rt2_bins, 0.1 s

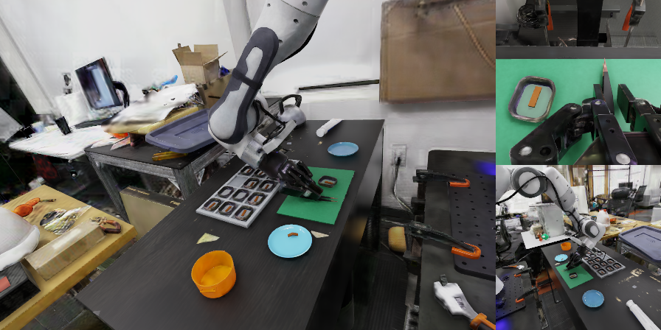R 434 -4 26, -80 -1 -60, -1 100 0, 21. Camera 225 530 450, 54 -70 -47, -84 -50 -22

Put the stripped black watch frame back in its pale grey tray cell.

0 128 126 136 129 121 138 182
